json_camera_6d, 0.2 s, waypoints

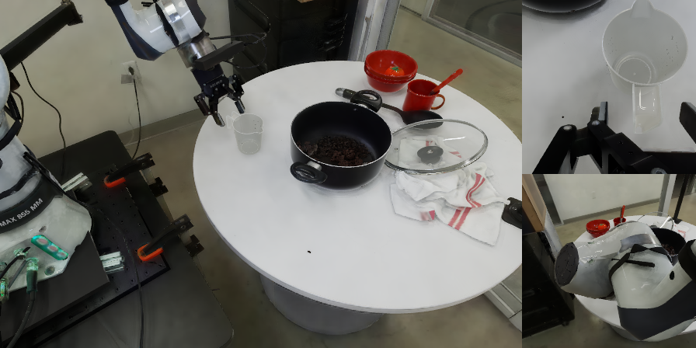R -80 -154 914, 44 83 34, -70 55 -46, 71. Camera 646, -3 -67 -75
{"arm": {"position": [-0.080, -0.154, 0.914], "rotation": [0.569, 0.034, -0.822, -0.695, 0.554, -0.459], "gripper": 0.071}}

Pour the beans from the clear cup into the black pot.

{"arm": {"position": [-0.092, -0.189, 0.849], "rotation": [0.567, 0.027, -0.823, -0.695, 0.552, -0.461], "gripper": 0.087}}
